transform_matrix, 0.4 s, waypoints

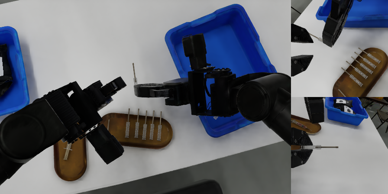R 447 -40 111, 35 65 -67, 13 -74 -66, 8. L 460 16 154, 33 -43 -84, -21 84 -50, 26. Camera 255 -4 1021, 18 -5 -98, -25 -97 0
right matrix: 0.929 0.132 0.346 0.447 -0.138 -0.743 0.655 -0.040 0.343 -0.656 -0.672 0.111; gripper: 0.008
left matrix: -0.922 -0.211 0.325 0.460 -0.342 0.838 -0.425 0.016 -0.183 -0.503 -0.845 0.154; gripper: 0.026

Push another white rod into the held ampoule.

right matrix: 0.920 -0.213 0.328 0.370 -0.314 -0.902 0.295 0.022 0.233 -0.375 -0.897 0.071; gripper: 0.000
left matrix: -0.444 -0.868 0.223 0.415 -0.881 0.379 -0.282 0.080 0.161 -0.322 -0.933 0.154; gripper: 0.027
